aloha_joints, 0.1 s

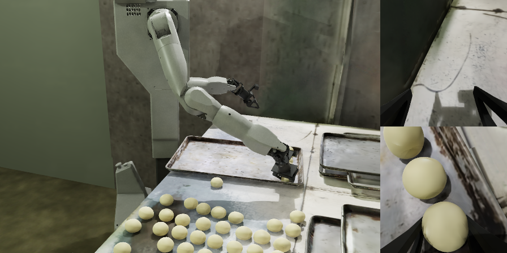R joints -20 -39 13 40 8 0 60, 579 -548 18, 34 41 -85, 76 -65 -1, 55. L joints -6 10 0 -97 0 40 1, 592 290 132, 77 6 -63, -4 -99 -14, 89. Torso joints -100. Base. Camera 62 -2170 881, 4 94 -34, 100 -4 0
[-0.107, 0.168, -0.006, -1.686, 0.008, 0.698, 0.016, 0.99, -0.346, -0.684, 0.236, 0.706, 0.136, 0.004, 1.048, 0.61, -0.100, 0.000, 0.000, 0.000]

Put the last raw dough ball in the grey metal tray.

[-0.107, 0.168, -0.006, -1.686, 0.008, 0.698, 0.016, 0.99, -0.347, -0.683, 0.236, 0.705, 0.137, 0.006, 1.046, 0.62, -0.100, 0.000, 0.000, 0.000]
